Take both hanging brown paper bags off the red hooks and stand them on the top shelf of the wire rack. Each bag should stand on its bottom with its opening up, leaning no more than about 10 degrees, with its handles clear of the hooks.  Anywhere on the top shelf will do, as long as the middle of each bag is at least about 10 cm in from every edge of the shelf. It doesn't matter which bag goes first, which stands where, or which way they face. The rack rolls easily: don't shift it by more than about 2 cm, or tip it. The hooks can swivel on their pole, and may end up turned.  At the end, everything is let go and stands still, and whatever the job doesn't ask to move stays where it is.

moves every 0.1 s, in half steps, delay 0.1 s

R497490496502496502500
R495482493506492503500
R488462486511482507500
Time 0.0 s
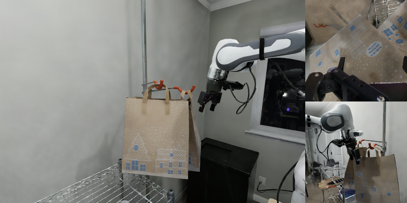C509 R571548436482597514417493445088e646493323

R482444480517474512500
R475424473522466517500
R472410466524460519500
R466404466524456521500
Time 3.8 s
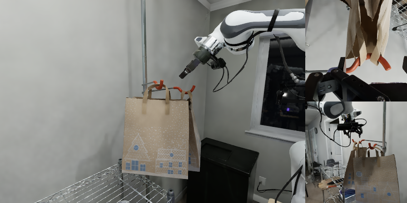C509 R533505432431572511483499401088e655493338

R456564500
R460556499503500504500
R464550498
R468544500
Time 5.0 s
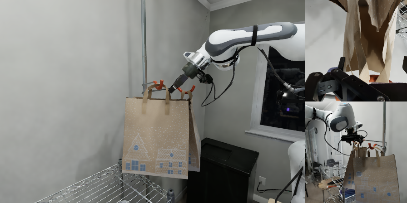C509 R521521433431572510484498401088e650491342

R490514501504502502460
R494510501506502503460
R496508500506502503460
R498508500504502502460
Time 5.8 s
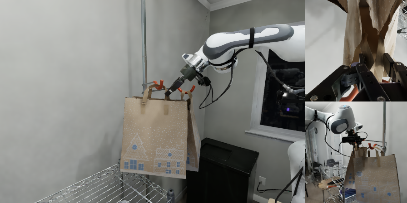C509 R519523434431571512483500401028e649491342

R504498497500500500477
R504498497500500500488
R504500499500500500492
R504500500500500500493
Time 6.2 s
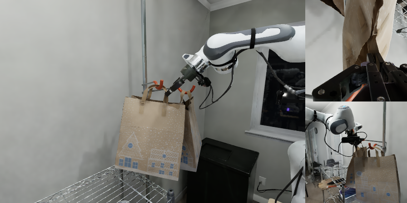C509 R519523433430571512483500401008e650491342

R502500500500500500493
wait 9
R500484500
R498468500500500498493
R501442494
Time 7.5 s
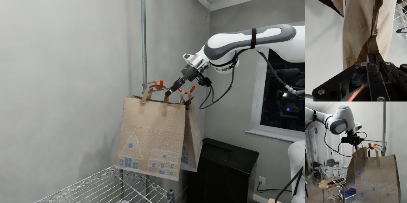C509 R520523433430570512483501401008e650491342

R502420486
R511424461497500494493
R518438440495502489493
R526462421496504485493
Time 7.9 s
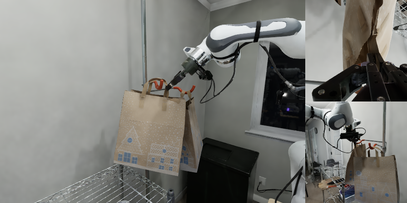C509 R520514429430570511485501401008e651492340

R529478415496506483493
R529488427496506483493
R530496435498506486493
R529502447498508488493
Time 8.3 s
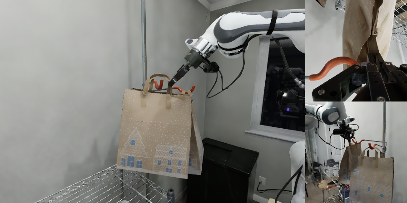C509 R522510417434574509487501401008e654493335

R528506457497508490493
R527506465497508490493
R524504473499508492493
R521502478499508492493
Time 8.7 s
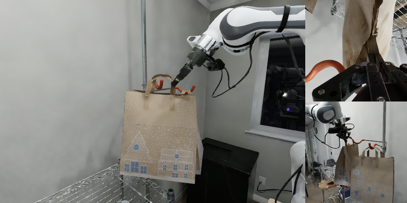C509 R524510409436577509487500401008e657495332

R518502482499508492493
R518502484499508492493
R518502486499508494493
R518502486499508494493
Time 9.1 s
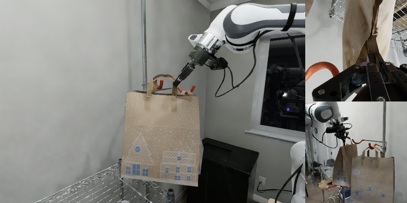C509 R525510406438578509487500401008e658495331

R517502490499506494493
R517502496499506494493
R514502502499508494493
R512502503500508496493
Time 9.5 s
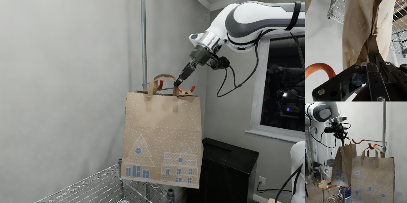C509 R526510404439578508487500401008e659496330

R511502505500508496493
R511502505500508496493
R510500503500506496493
R506500501
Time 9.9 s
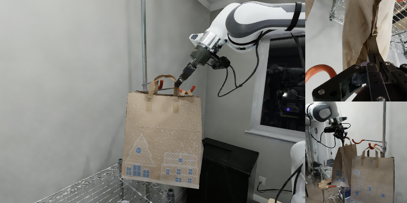C509 R526510404440579510485501401008e659496330

hold
hold
hold
hold
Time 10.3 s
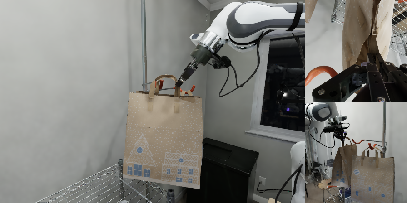C509 R527510404441580511483501401008e659496330

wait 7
R487500492498502500493
R476500485498504500493
R457502470498510500493
R442502463500514498493
R423502452500520498493
